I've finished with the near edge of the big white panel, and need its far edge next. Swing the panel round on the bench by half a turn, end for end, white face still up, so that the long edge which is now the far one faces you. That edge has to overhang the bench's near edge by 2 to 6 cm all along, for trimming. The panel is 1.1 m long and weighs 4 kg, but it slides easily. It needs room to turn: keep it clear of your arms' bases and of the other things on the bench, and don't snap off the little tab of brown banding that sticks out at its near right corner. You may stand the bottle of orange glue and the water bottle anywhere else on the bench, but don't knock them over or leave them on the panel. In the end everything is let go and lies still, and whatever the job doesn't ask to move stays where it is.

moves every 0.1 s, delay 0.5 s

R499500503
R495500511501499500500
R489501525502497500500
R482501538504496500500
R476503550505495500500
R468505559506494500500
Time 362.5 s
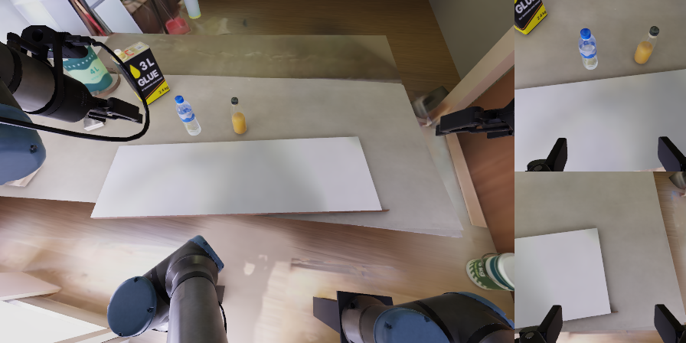C560 R600586316508588547599499486088 L419586335506587549599500490088

R462508567506493500500
R454512573507492500500
R447516577507491500500
R439522578508490501500
R433527576509490501500
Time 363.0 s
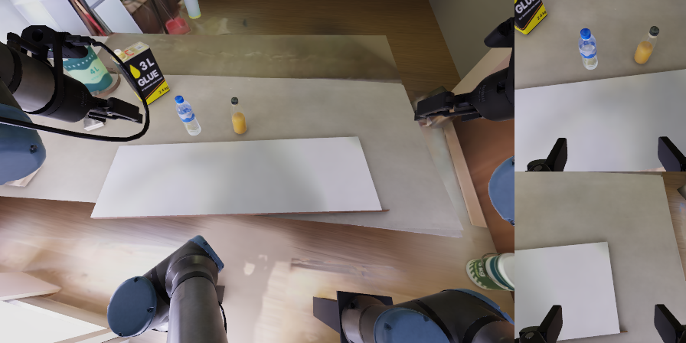C560 R591587334504585552600499493088 L419586335506587549599500490088

R427533573509489501500
R423538568509489501500
R420543562509489502500
R417547554510490502500
R416551546509490502500
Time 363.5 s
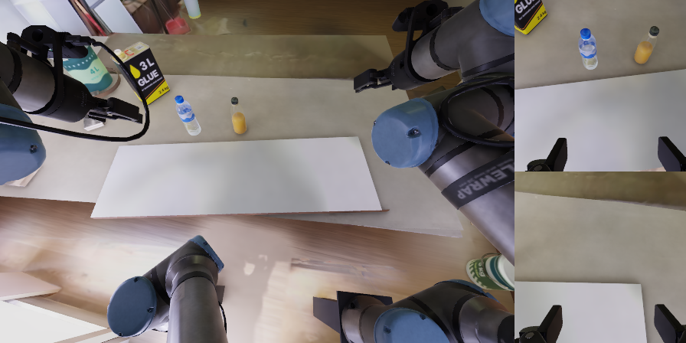C560 R567596368495578562600500507088 L419586335506587549599500490088

R418554537509490502500
R422555528508490503500
R425555520509490503500
R431554513508491502500
R437552506507492502500
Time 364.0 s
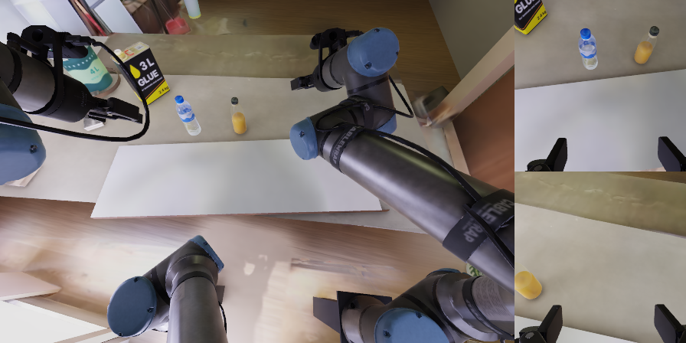C560 R530616396482568571597500524088 L419586335506587549599500490088

R445548501506493502500
R453544497506493502500
R461538495505494502500
R470530495504496502500
R478522495503497502500
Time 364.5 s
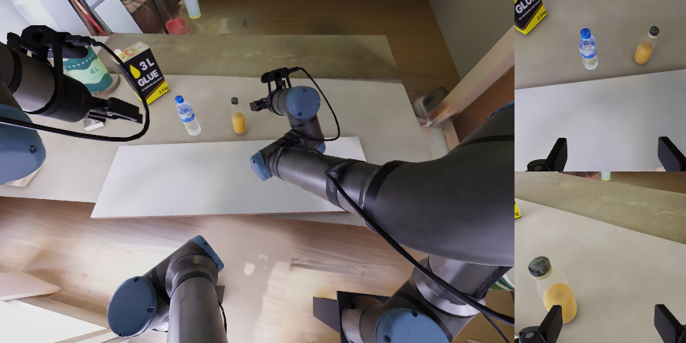C560 R497640405469557576593500538088 L419586335506587549599499490088

R487514497
R494506499
R498502500
hold
hold
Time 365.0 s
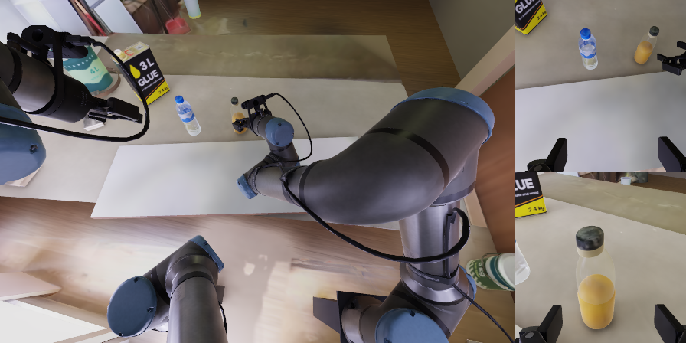C560 R480656403461551577589500545088 L419586335506587549599499490088

hold
L499500501
L497502505
L493504512501499501500
L489506519502499501500
L486509525503499501500
L483511529503499501500
L482514534504498501500
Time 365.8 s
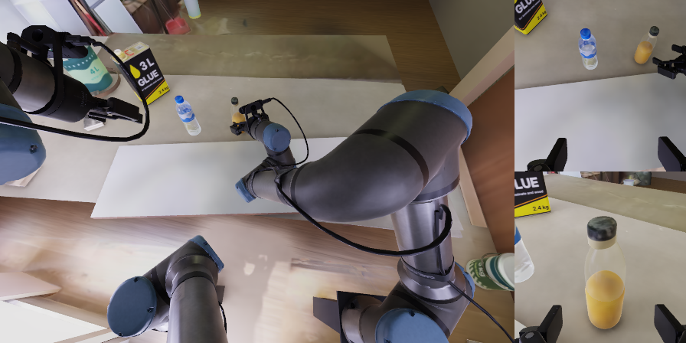C560 R479658403460550577589500546088 L419586336506587549599500490088

L481517538504498501500
L481520542505498501500
L481523544505498501500
L482526545506498501500
L484529545506498501500
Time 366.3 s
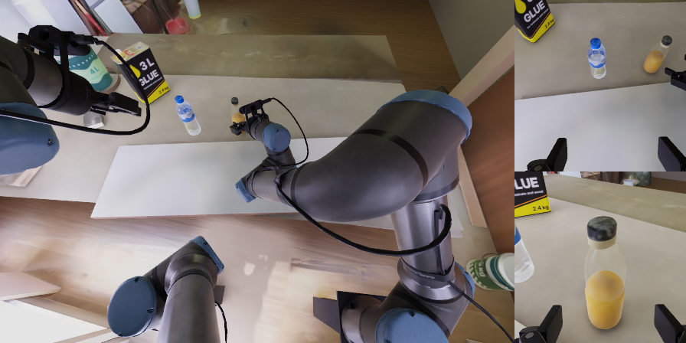C560 R479658403460550577589500546088 L412590347503585553600502492088

L486531545507498501500
L489533544507498501500
L492535543507498501500
L495537541507498501500
L498538538508498500500
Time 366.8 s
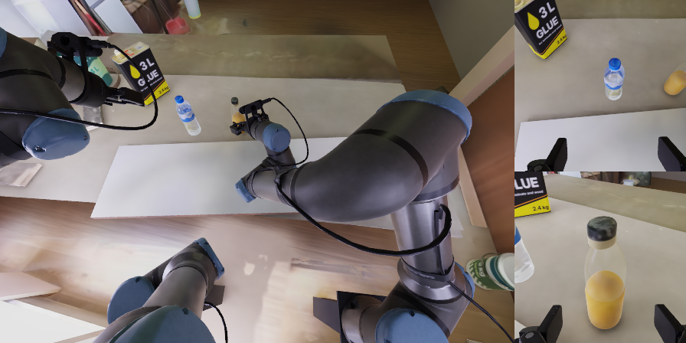C560 R479658403460550577589500546088 L404600367499580561600504495088

L501538534508498500500
L505539530508498499500
L508538526508498499500
L510537522508498499500
L512535518508499499500
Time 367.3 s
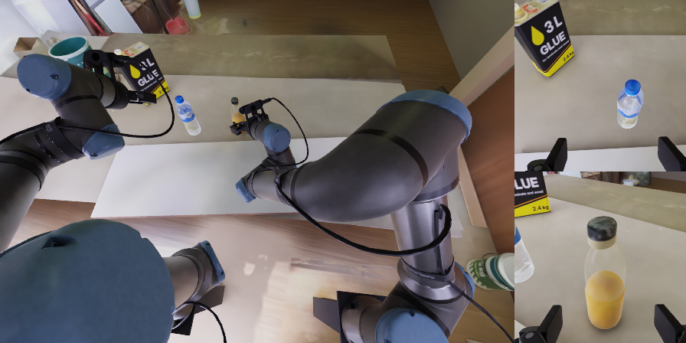C560 R479658403460550577589500546088 L400616386496572570600506499088

L514534514508499499500
L515532510507499498500
L516530507507499498500
L515527504506499498500
L515524502506499499500
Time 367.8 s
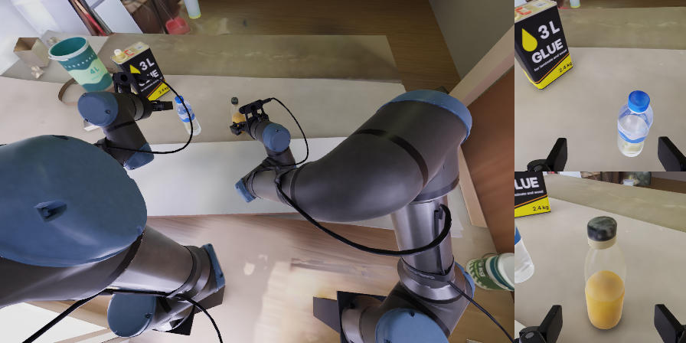C560 R479658403460550577589500546088 L403632398495562578600505503088

L514520501505500499500
L513518499505500499500
L511515498504500499500
L510512498503500499500
L507509499
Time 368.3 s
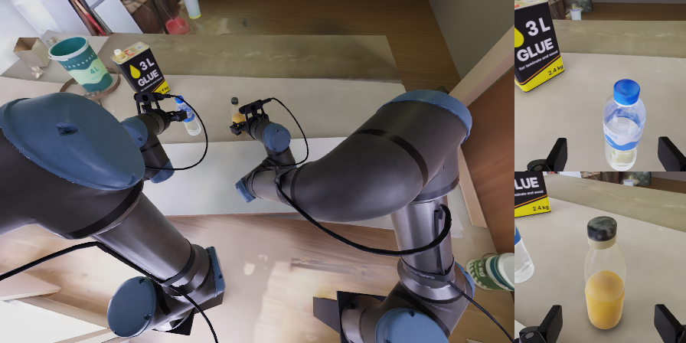C560 R479658403460550577589500546088 L410645401495553585600502505088

L505506499501500499500
L503503499
hold
hold
hold
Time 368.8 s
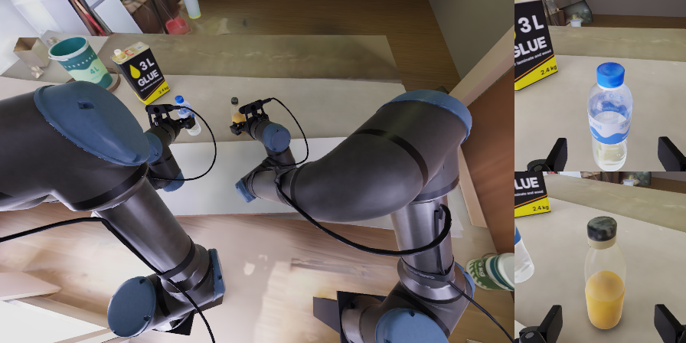C560 R479658403460550577589500546088 L414651401495548588600501505088

hold
R497503505 L500503505
R495506509 L499506510
R493508512 L498507515
R494509512 L498507515
R494509513 L499507516
R494509513 L499507515
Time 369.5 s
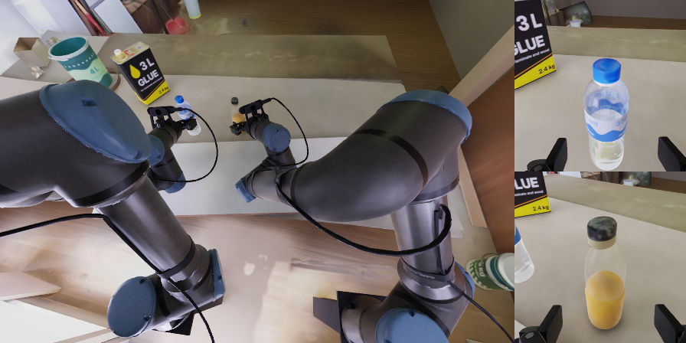C560 R479658403460550577589500546088 L415652401496548588600500505088

R494509513 L499507515
R493509512 L499506515
R496506508 L499504510
R496506508 L499504510
R496507510 L499506511
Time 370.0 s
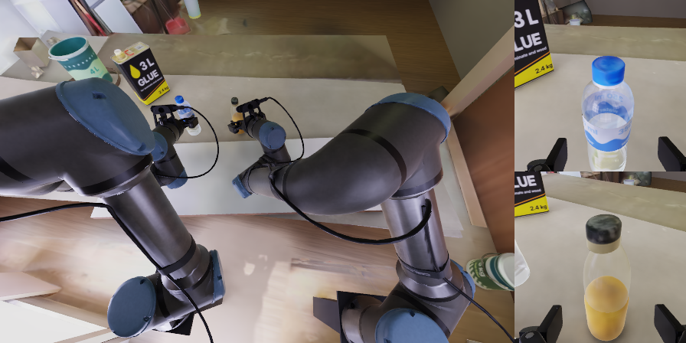C560 R475662409460550577589500546088 L414656408496548588600500505088

R494509513 L498507515
R494509512 L499508515
R494509512 L498507515
R494509512 L499507515
R494508512 L498507514
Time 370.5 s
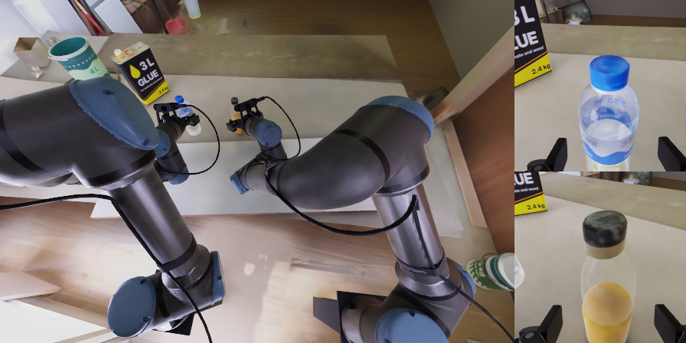C560 R473665413460550577589500546088 L414658413496547588600500505088

R495508511 L499507513
R496506509 L499505510
R498504505500500499460 L500502506500500500460
R500502502500500499460 L500501502500500500460
R501501500500500500460 L500500501500500500460
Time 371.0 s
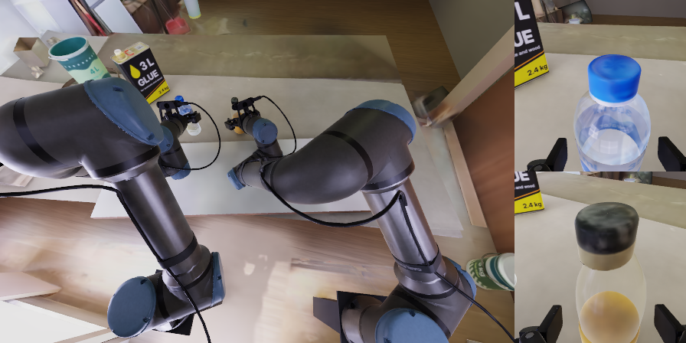C560 R470669419460550577589500546088 L414662419496547588600500505088

R500501500499500500460 L500500501500500500460
R500500500499500500460 L500500501500500500460
R501501500500500500460 L500500500500500500460
R501500500500500500460 L500500500500500500460
hold
